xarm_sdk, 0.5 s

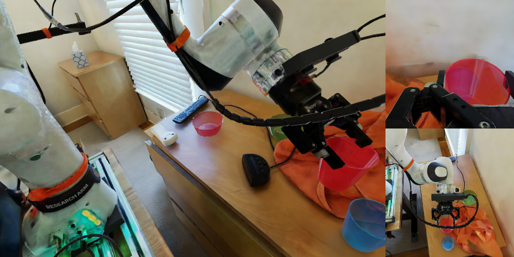R 438 -377 195, -8 -87 -49, -100 10 -1, 77. Camera 115 -424 464, 39 69 -61, 80 -58 -15
arm.set_servo_cartesian([438.1, -377.3, 195.4, -178.8, -60.7, -96.6])
arm.set_gripper_position(735)

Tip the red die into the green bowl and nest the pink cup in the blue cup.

arm.set_servo_cartesian([435.7, -451.0, 169.2, -179.9, -62.2, -94.2])
arm.set_gripper_position(351)
